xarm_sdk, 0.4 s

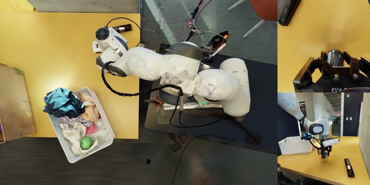R 644 -102 59, 2 0 -100, -90 44 -1, 65. Camera 392 170 1122, 2 -7 -100, -97 -23 0
arm.set_servo_cartesian([644.0, -102.4, 59.4, -179.2, 0.7, -116.3])
arm.set_gripper_position(625)

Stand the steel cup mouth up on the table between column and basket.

arm.set_servo_cartesian([635.0, -77.9, 66.3, -180.3, 24.8, -115.0])
arm.set_gripper_position(244)
